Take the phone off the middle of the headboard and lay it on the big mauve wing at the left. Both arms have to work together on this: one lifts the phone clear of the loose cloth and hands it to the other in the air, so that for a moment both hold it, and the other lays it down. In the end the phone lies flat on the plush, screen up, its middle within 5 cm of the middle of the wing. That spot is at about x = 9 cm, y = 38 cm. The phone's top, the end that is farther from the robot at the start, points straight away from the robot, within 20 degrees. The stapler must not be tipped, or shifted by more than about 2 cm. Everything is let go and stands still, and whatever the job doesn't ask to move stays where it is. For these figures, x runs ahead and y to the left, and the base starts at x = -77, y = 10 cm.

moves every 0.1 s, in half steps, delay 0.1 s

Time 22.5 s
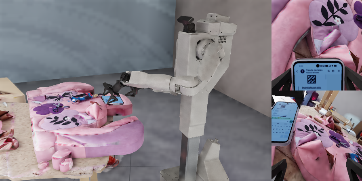C519 R474660707408513464462453580089e594692799 L444662662431572500458460582077e581627620 E500538

R510504520 L518536447490510480490
R511500518 L516534436488510479490
R507498515 L514528429488508479490
R505502515 L512528428488508479490
R504502512 L513530437489508482490e496490499
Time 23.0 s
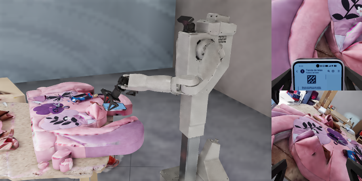C519 R475660712408514464462453579089e598693802 L448671648444583497459475588077e582625618 E500538

R505502504e513498498 L514536441489510482490e496492501
R504502499e514498490 L517544445490510480490
R505504498 L515546444490508480490
R505500491 L508526465494504487490
R505500493 L505526474495506490490e489478500
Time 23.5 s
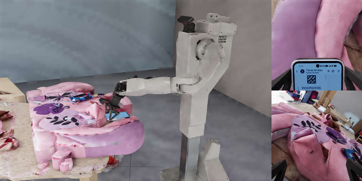C519 R475661715408514464462452579089e600693803 L452682631459591492462491592077e581623618 E500538

R505500493 L507538473495508490490e487476500
R504498495 L507538462493506489490
R503500497e513498488 L508542458494502494490
Re513498486 L508550465
L510544478499502496490e495492502
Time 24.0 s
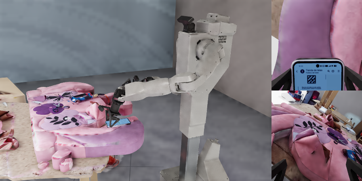C519 R476661714408515463461453579089e601693802 L453691623464593490466497594077e579621619 E500538

L510552489e492494506
R497496501 L503548491
R497496501 L493538495
L501548498
Re510498489 L506546502
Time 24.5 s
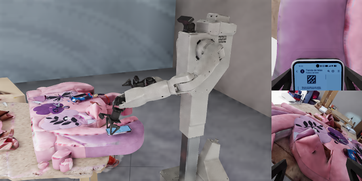C519 R476662714408515463461453579089e602693801 L454702619465593490467497594077e578622621 E500538

Re511498487 L505540504
L505528504
L500514506
L504514506501500498514
L504510506501500498514
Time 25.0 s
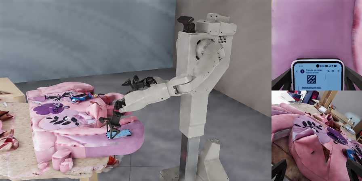C519 R475661714408515463461453579089e603693800 L454708619465593490466498594078e577624623 E500538

L504510506501500498511
L505510504
L505508504
L508510503
L508498503
L508484503
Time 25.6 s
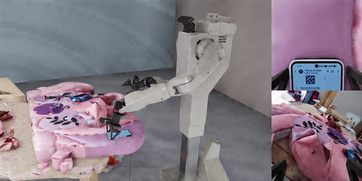C519 R476661714408515463461453579089e603693799 L454709619465593490466498594089e577625622 E500538

L515460505
L521442501
L513448494
L510454491
L514460496
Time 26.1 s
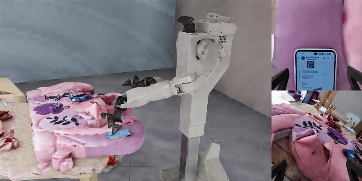C519 R476661714408515463461453579089e603693799 L457701621465593490466497594089e580622618 E500538

L515464505
L511468498
Re507498492 L508470494
Re510498491 L506474494e506476487
L507478498e506478489
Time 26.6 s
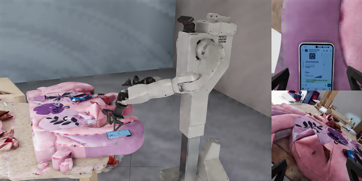C519 R476661714408515463461453579089e603693799 L460695622466594490466497594089e583619615 E500538

L505476498
L503476497
L506480496
L504484495
L501488496
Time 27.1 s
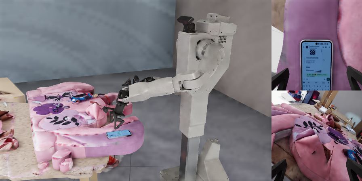C519 R476661714408515463461453579089e604693798 L461691622466594490467498594089e584616614 E500538

L501494496
L503496497
L501496496
L501496498
L501496498
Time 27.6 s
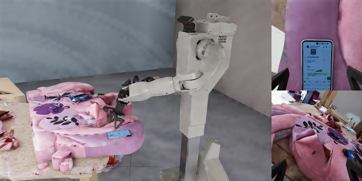C519 R476661714408515463461453579089e604693798 L461690622466594490467498594089e584616613 E500538

hold
hold
hold
hold
hold
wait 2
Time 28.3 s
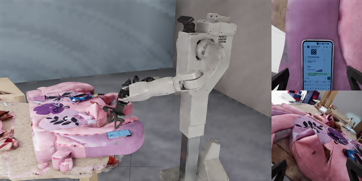C519 R476661714408515463461453579089e604693798 L461690622466593490466498594089e585616613 E500538

hold
hold
hold
hold
hold
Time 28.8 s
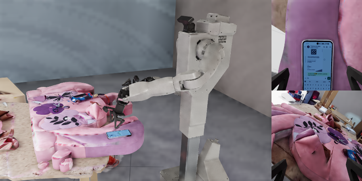C519 R476661714408515463461453579089e604693798 L461690622466593490466498594089e585616613 E500538

hold
hold
hold
hold
hold
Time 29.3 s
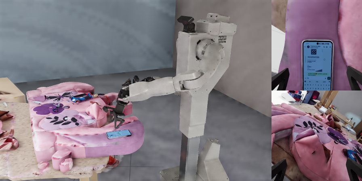C519 R476661714408515463461453579089e604693798 L461690622466593490466498594089e585616613 E500538

done
